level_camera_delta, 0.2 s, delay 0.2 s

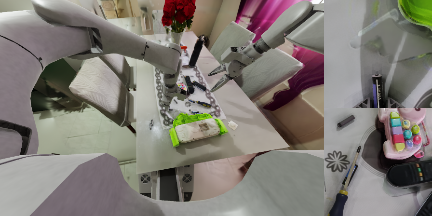R 309 415 445, -35 92 17, 12 -14 98, 119. L 36 571 347, -1 100 -1, -27 -1 -96, 14. Base. Head 0 58. Camera 588, -1 85 52, 100 1 0

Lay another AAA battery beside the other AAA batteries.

R500500500500500500499 L501498502501500500492 B500500500
